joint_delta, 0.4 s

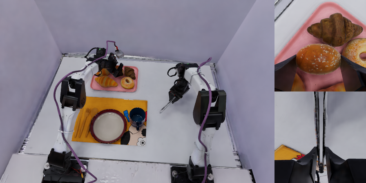R joints 8 123 102 -69 0 50, 385 -226 73, 1 1 -100, -67 -74 -1, 14. L joints -10 150 130 -25 35 26, 612 119 52, 48 -65 -58, -79 -61 3, 78. Camera -115 -25 879, 56 1 -83, 6 -100 3

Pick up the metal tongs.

R544498611375500458486 L489292281537493495496
